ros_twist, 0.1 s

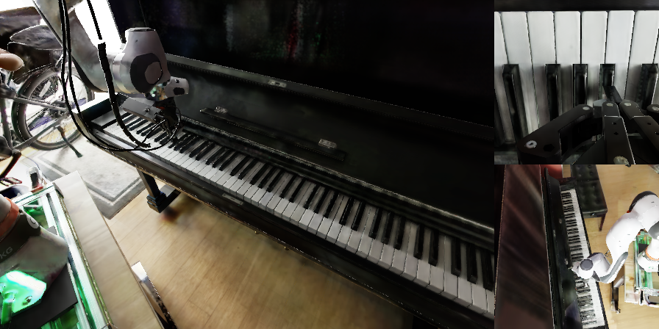R 434 218 16, 0 -1 -100, -29 96 -1, 1. Camera 209 -469 530, 45 56 -70, 76 -65 -4

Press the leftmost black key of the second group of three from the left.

twist: {linear: {x: 0.001, y: -0.003, z: -0.010}, angular: {x: 0.00, y: 0.00, z: 0.00}}
gripper: {position: 0.000}
